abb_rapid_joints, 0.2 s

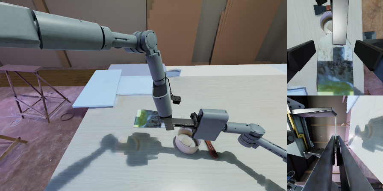R joints -16 42 36 -98 149 42 -1, 617 -119 198, 13 99 0, 0 0 -100, 2. L joints -73 105 49 -57 10 -66 -122, 629 -100 213, -3 -28 -96, -99 12 0, 88. Base. Camera 302 -2 578, 80 1 -60, 0 -100 -2
T_ROB_R: MoveAbsJ [-16.2,42.0,36.2,-98.5,149.3,42.4,-1.1], vmax, fine, tool0;
T_ROB_R: g_MoveTo 2.2;
T_ROB_L: MoveAbsJ [-73.1,104.6,49.0,-56.6,10.0,-66.5,-122.5], vmax, fine, tool0;
T_ROB_L: g_MoveTo 88.0;
Set_base [0.0,0.0,0.0];

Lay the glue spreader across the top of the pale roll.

T_ROB_R: MoveAbsJ [-16.2,42.0,36.2,-98.5,149.3,42.5,-1.2], vmax, fine, tool0;
T_ROB_R: g_MoveTo 0.0;
T_ROB_L: MoveAbsJ [-73.4,104.6,48.8,-56.2,10.0,-67.5,-122.6], vmax, fine, tool0;
